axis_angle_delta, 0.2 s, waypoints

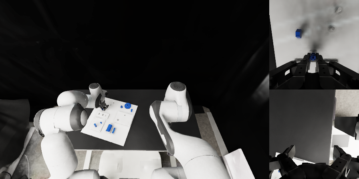R 334 -258 313, 0 0 -100, -100 3 0, 85. L 585 226 42, 0 0 -100, -33 -94 0, 12. Camera -62 -61 1132, 62 0 -79, -3 -100 -2

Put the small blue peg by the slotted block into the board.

left gripper: 2.4
